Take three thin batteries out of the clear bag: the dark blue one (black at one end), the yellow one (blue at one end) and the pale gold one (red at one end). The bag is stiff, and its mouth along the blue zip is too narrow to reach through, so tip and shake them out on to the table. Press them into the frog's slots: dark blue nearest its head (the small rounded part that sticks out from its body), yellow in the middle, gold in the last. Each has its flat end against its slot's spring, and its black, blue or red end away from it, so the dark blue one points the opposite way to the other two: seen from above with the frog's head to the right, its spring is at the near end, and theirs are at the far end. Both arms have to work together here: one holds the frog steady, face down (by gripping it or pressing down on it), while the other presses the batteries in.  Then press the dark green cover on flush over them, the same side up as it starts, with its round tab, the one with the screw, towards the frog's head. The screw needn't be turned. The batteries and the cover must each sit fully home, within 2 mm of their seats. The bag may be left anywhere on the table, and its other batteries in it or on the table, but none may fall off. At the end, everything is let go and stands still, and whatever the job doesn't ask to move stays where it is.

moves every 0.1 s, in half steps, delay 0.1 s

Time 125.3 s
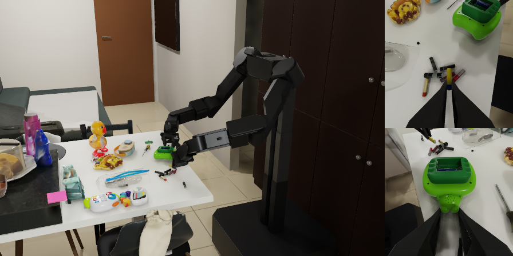C520 R467706713490559420401501512035e524662802 L477697649453577542576512564009e569634619

L489458570504474491492
L487460587506476490492
L486462593506476490492e489546541
L488464593506474492492e488548546
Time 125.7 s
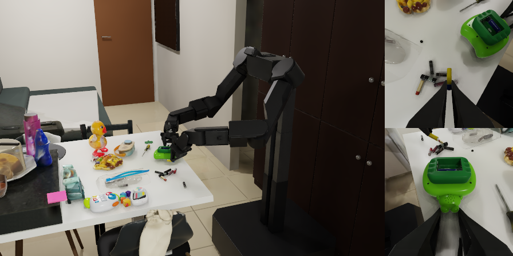C520 R467706713490559420401501512035e524662802 L475693658453584528558506581009e570641622

L487468587507472494492
L488472585505472495492
L488474581502470498492
L488478585503470497492
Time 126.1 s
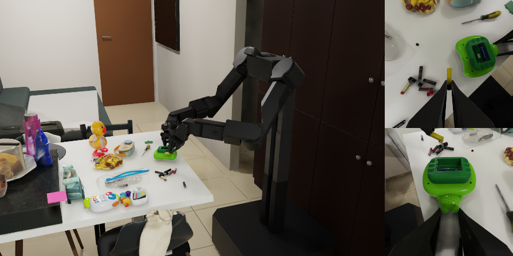C520 R467706713490559420401501512035e524662802 L472689672453587517536502593009e566649632

L492480582505472495492
L494486555503486497492
L494490545502492502492
L497496531500486498492
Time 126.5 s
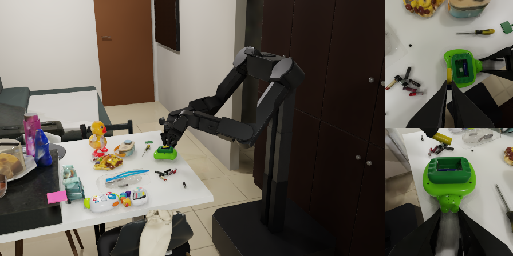C520 R467706713490559420401501512035e524662802 L469685685453588509519500598009e560653644

L498498544502490498493
L496498546502496500492
L500504527502496498492
L501510512
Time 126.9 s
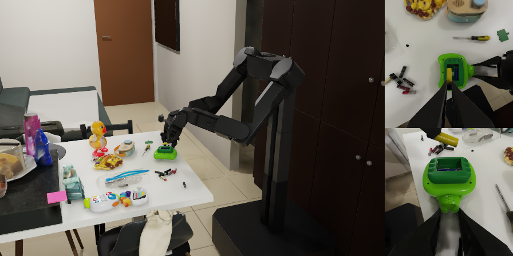C520 R467706713490559420401501512035e524662802 L468684692453588506512499599009e557654649

L501514512e491492504
L500512516500498498493e490492502
L502512508
L496510501
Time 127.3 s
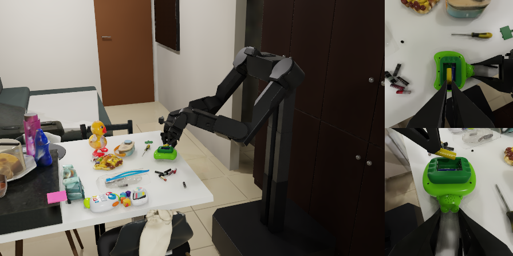C520 R467706713490559420401501512035e524662802 L469688694455589504510500599009e556654651

L498508500
L500508500
hold
hold
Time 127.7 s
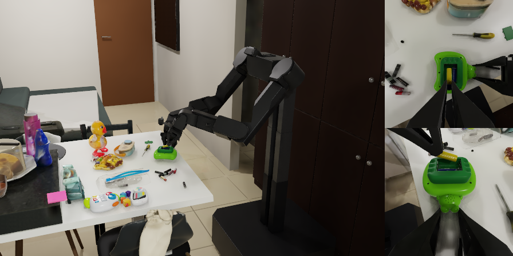C520 R467706713490559420401501512035e524662802 L468689693454589504509501600009e556654651

hold
hold
hold
hold
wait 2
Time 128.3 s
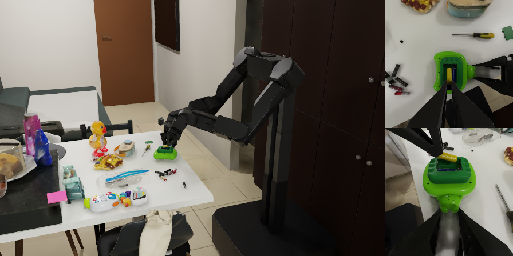C520 R467706713490559420401501512035e524662802 L468689694454589504510500600009e556654651

L499502504
L497504507
L499508504
L500512500
L502514498
L503516497
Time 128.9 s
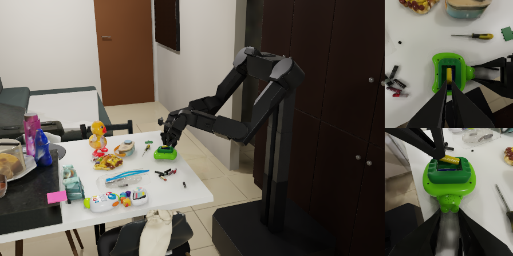C520 R467706713490559420401501512035e524662802 L467689695454588505510500600009e555654652

L504516499
L506520499
L506516499
L506512499
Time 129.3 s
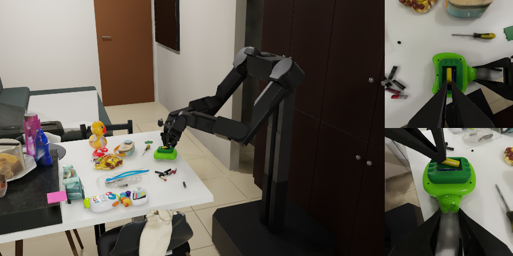C520 R467706713490559420401501512035e524662802 L467691694453588504510500600009e556654652

L504506499
L504506501
L504506499
L504506499
L504504499
L502504500
